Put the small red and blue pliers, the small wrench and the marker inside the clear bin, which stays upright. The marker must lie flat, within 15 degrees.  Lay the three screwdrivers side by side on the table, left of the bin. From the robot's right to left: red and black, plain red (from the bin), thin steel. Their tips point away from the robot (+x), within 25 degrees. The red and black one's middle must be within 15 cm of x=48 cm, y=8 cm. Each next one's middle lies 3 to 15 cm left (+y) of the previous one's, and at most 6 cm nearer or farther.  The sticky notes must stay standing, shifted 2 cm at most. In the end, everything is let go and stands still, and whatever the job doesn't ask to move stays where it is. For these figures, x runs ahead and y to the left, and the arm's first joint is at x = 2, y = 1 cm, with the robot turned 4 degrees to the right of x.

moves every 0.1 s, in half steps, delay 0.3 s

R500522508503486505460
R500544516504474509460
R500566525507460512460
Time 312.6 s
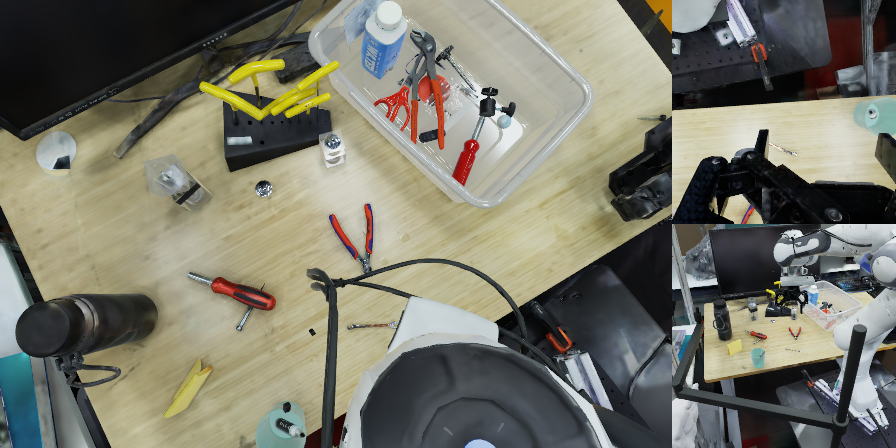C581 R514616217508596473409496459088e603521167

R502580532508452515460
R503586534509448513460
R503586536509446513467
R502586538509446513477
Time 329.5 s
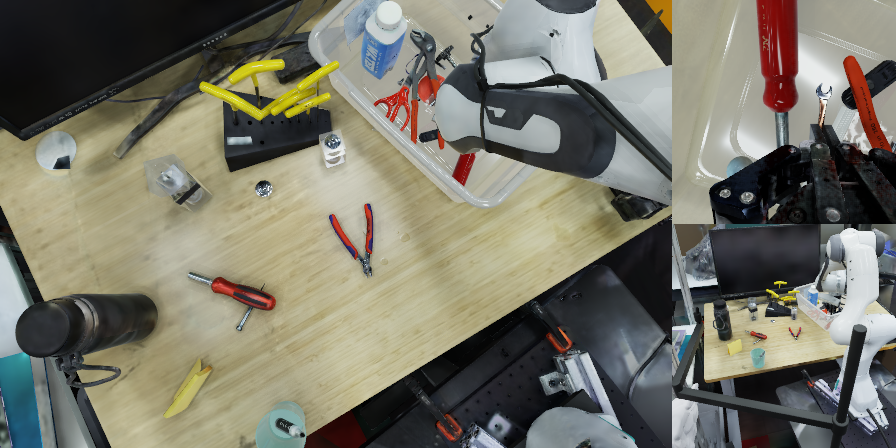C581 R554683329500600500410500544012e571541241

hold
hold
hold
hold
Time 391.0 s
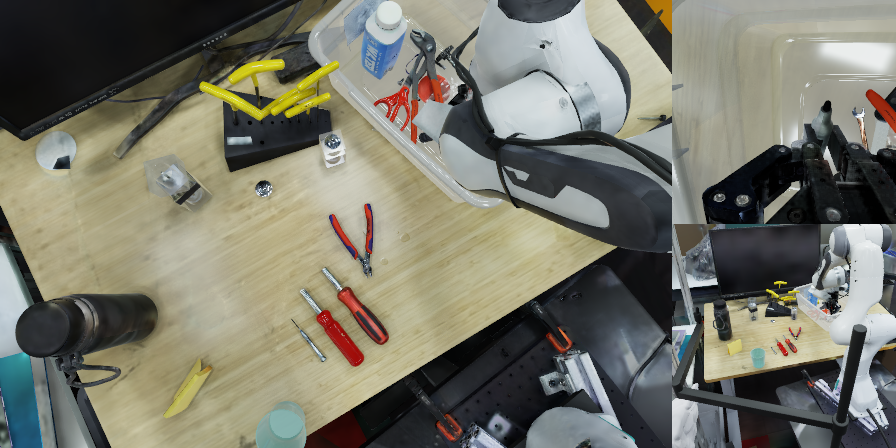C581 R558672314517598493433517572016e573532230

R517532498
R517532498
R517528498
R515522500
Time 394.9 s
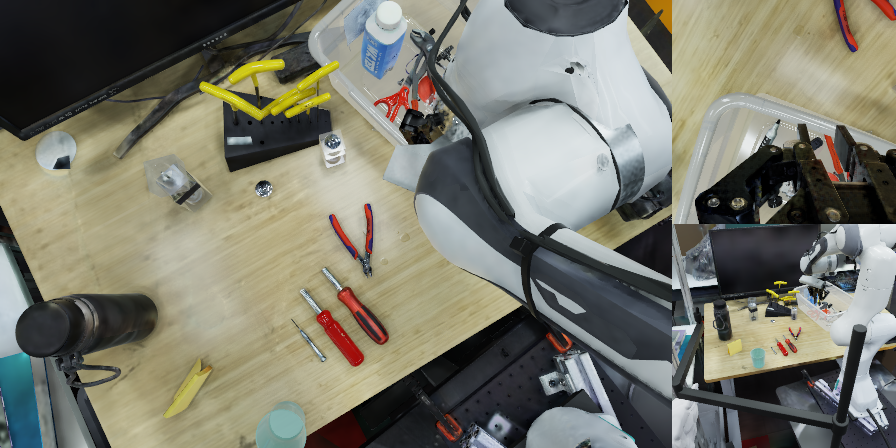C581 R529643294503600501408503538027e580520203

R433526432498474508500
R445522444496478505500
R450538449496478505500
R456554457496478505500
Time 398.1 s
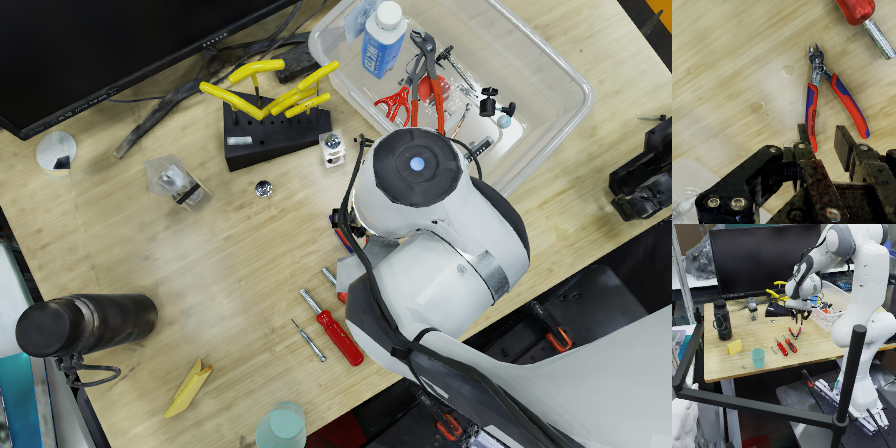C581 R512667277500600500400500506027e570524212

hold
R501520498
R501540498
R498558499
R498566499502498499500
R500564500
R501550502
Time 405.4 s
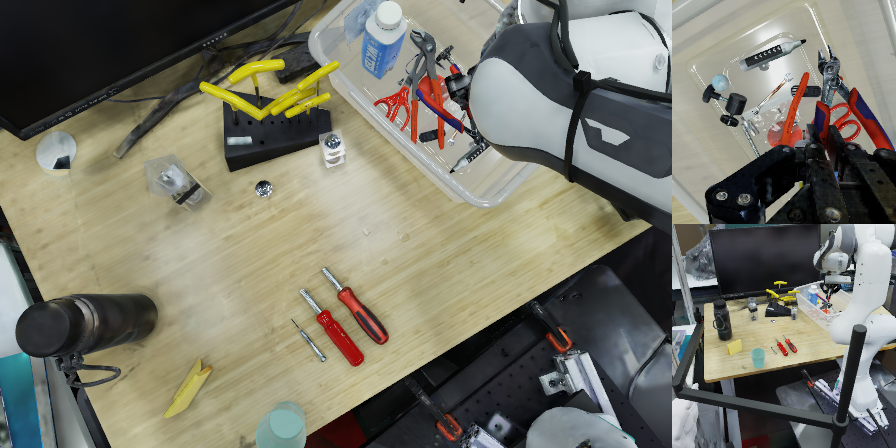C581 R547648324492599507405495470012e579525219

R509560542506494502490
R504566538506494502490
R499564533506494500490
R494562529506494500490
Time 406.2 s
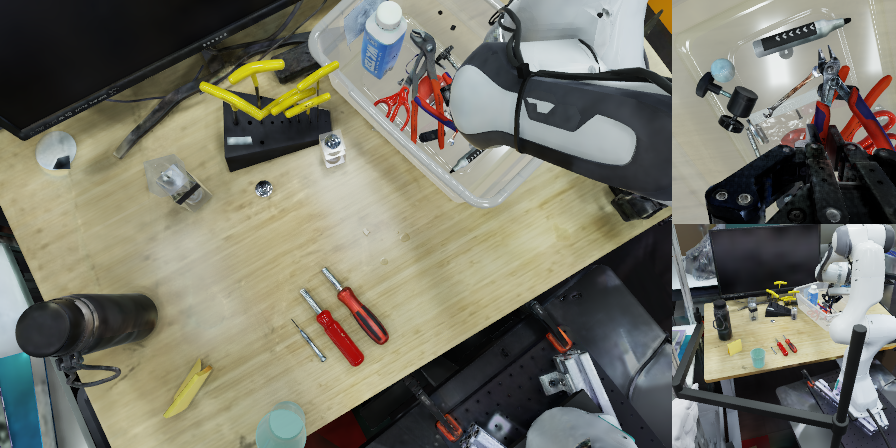C581 R548667330491599508407495463012e576533232

R495520519
R493516517
R493514517
R495514517
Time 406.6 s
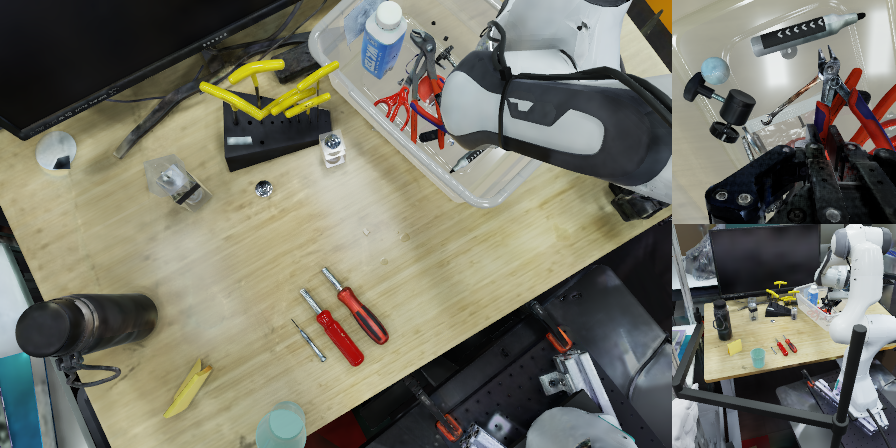C581 R548673331491599508408495462012e575536237

R495514517
R498512516
R498506516
R498500514
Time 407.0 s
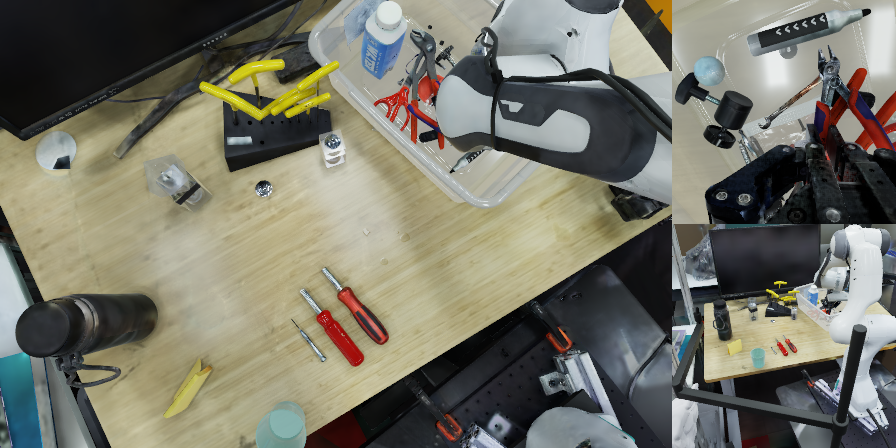C581 R547676332491599508408495462012e574537238

R496496514
R496494514
R497494512506500500514
R497496510504500499514
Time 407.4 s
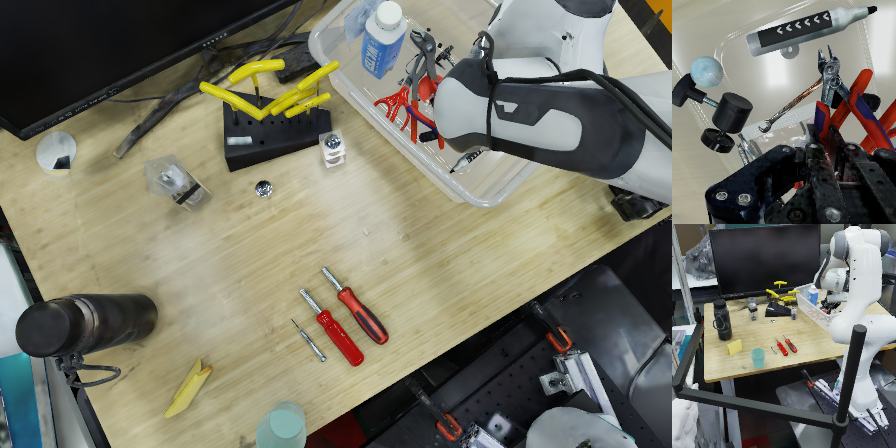C581 R547677332491599508408495462012e574538239

R498498506502500499514
R500500500500500500505
hold
hold
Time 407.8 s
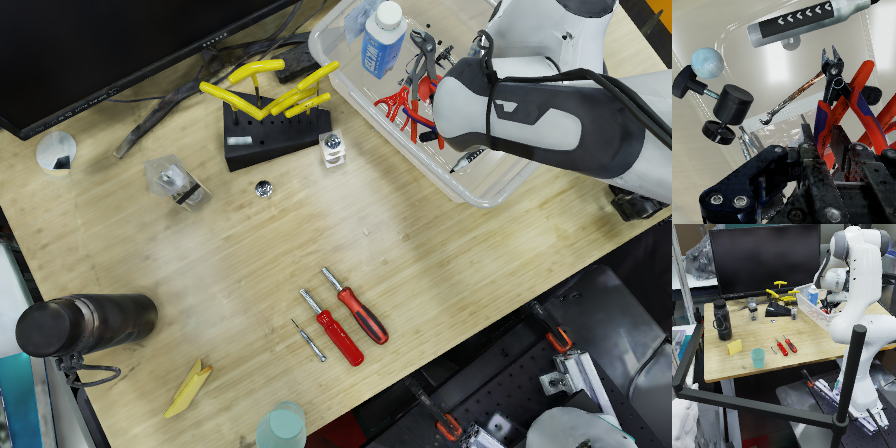C581 R547676334491599510408495462026e574538239

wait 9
R500478500
R500458500
R502422501
R504388495
R505362489499500498540
R509346484497502497540
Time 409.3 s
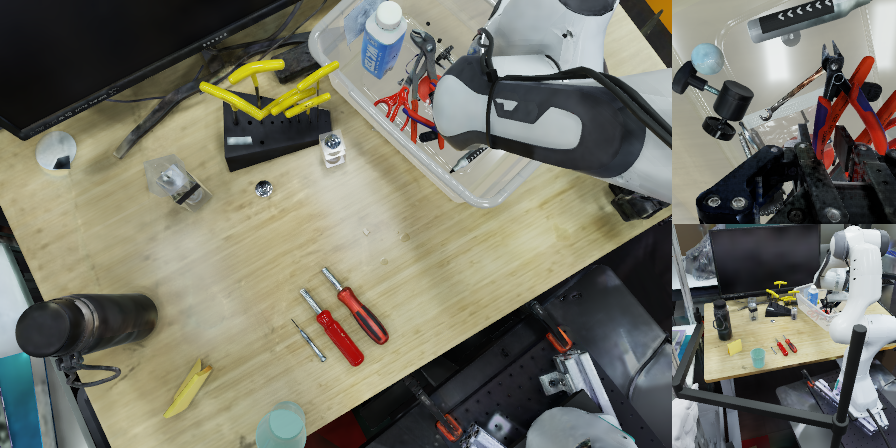C581 R546674335490599511408495462026e574537238

R513342481497502497540
R514346479495502495540
R514358479495502495539
R514370479495504495529
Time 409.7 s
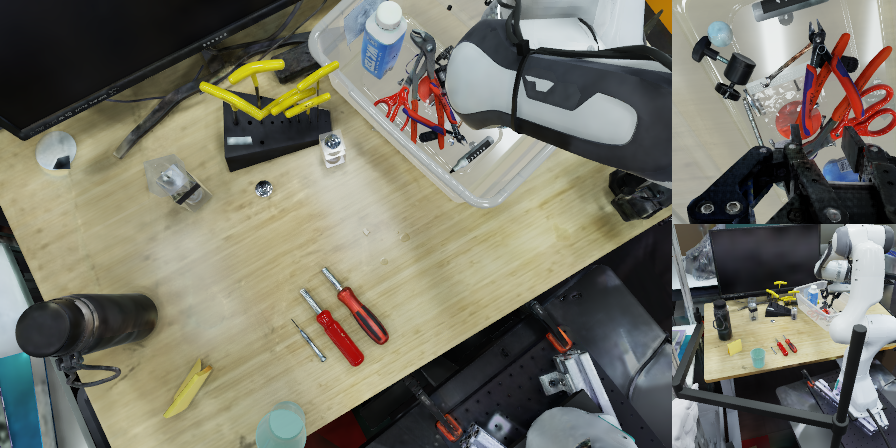C581 R545655336488599512408494461049e577531230

R513412481495504495519
R515448483495504495510
R515478483495504495500
R514494485495504495500
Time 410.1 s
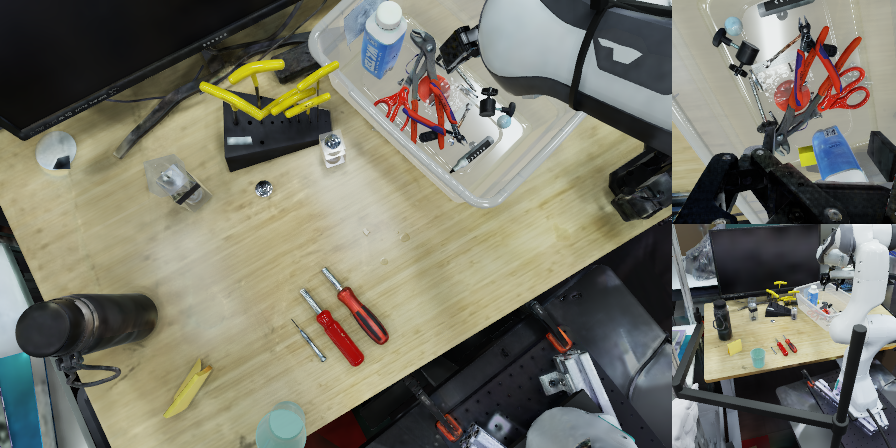C581 R545635336488598512408494460088e579526222

R512496487495504495500
R512496487495504495500
R509494488495502495500
R505492491
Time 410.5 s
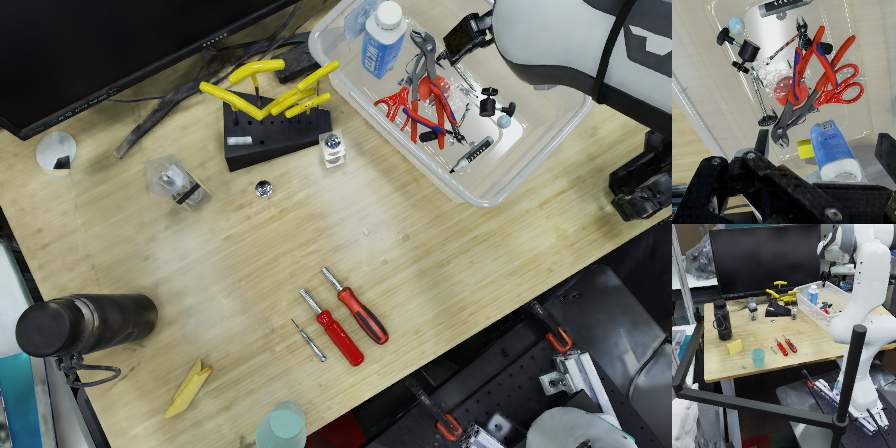C581 R546635335489599512408494461088e580525220

R499492496
R498492499
R498496499
hold
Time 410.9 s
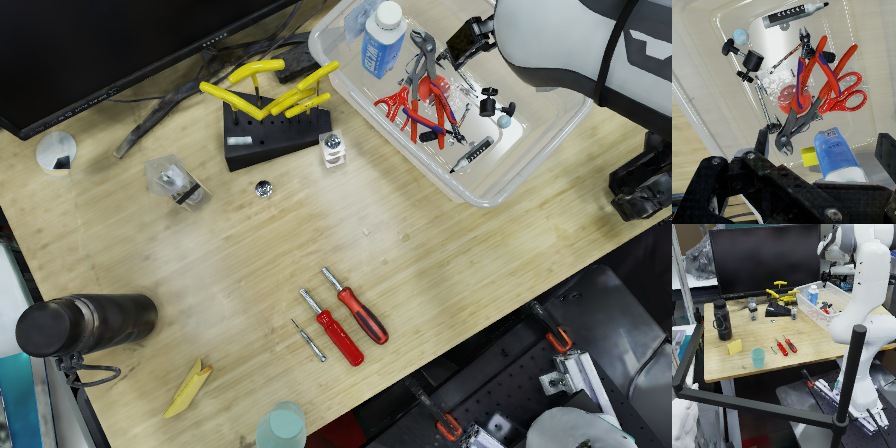C581 R547634334491599510408495462088e580525219

hold
hold
hold
hold
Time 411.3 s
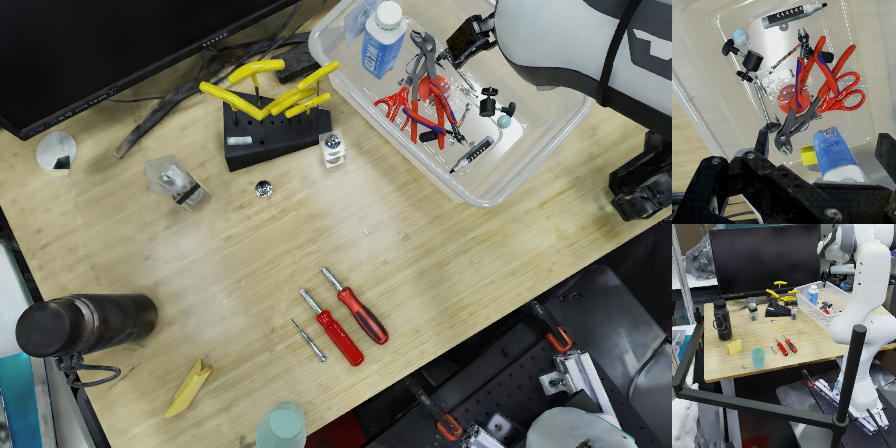C581 R547634333491599510408495462088e580524219

hold
hold
hold
hold
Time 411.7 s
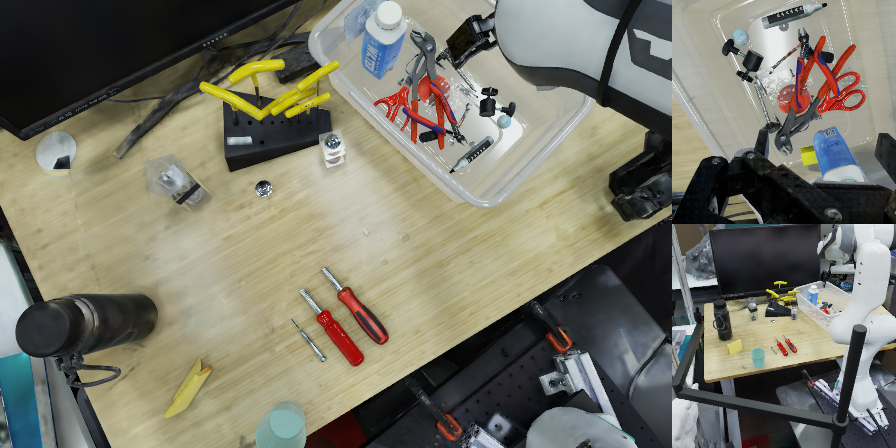C581 R547634333491599510408495462088e580524219

hold
hold
hold
hold
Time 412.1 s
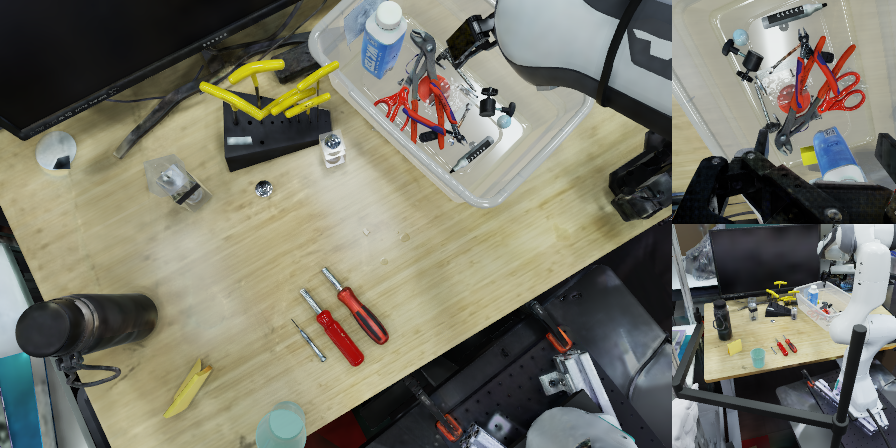C581 R547634333491599510408495462088e580524219

hold
hold
hold
hold
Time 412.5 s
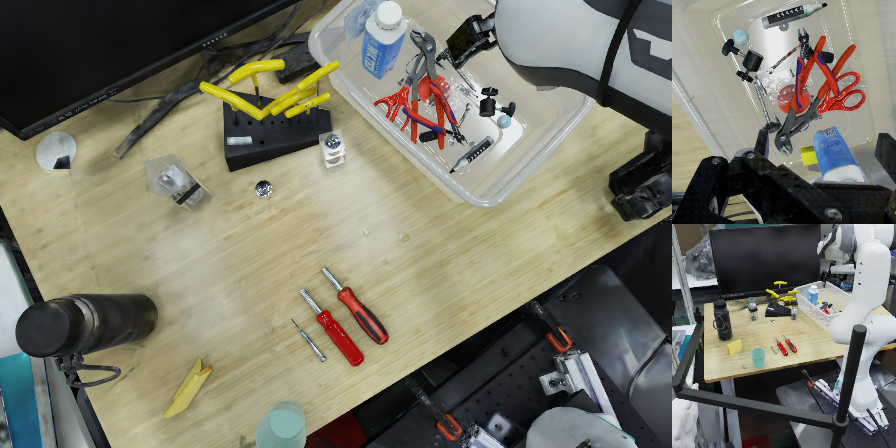C581 R547634333491599510408495462088e580524219

done
